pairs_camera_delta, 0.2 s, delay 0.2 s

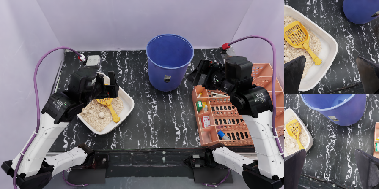R 225 -68 733, -31 -45 84, 92 8 38, 86. L -144 -34 755, 26 -44 86, 96 2 -27, 86. Camera 972, -1 -51 -86

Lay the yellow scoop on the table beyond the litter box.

L: position x=-14 y=+9 z=+49 rotation rx=-3.3 ry=-6.6 rz=-14.0 grip=-15
